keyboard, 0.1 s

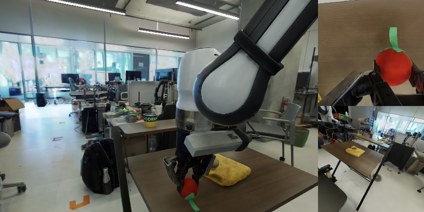R 82 284 382, -2 100 2, -93 -1 -37, 41. Camera 355, 0 17 99, 100 -2 0

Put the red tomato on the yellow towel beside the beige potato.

> d15 r6 w21 e2 x41
